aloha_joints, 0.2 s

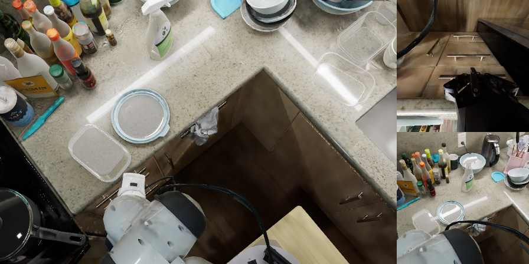R joints 7 42 3 -141 10 208 -1, 516 58 -92, 41 1 -91, -2 100 0, 0. Camera 221 -22 1258, 22 -17 -96, -62 -78 0
[0.125, 0.728, 0.044, -2.464, 0.168, 3.638, -0.011, 0.00]

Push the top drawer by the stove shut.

[0.134, 0.776, 0.037, -2.403, 0.168, 3.658, -0.001, 0.00]
